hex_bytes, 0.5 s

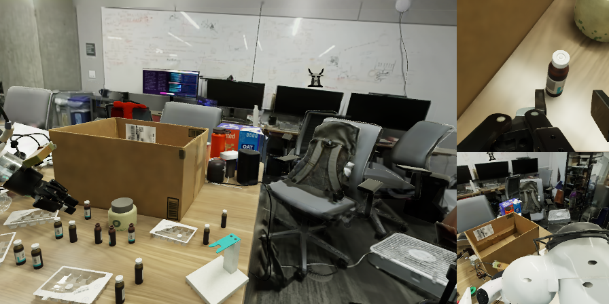R -451 395 631, 67 67 32, 42 1 -91, 37. Camera 449, 2 27 96, 100 -9 0

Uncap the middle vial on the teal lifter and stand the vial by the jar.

7B97E68678207DA7DC8C0
